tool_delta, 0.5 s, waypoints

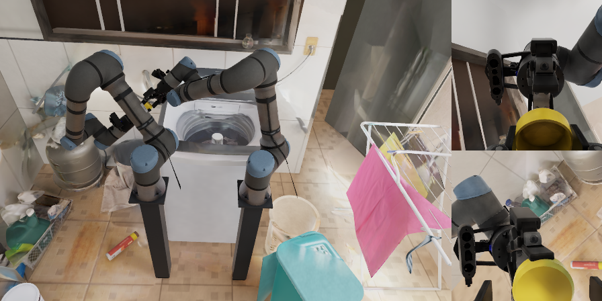R -346 924 1306, -68 70 -21, 43 62 65, 87. L -351 928 1304, 75 -54 38, 61 33 -72, 51. Camera 1996, 4 68 73, 100 -6 0

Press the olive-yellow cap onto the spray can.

R500500499500500500432 L500500500500500500460
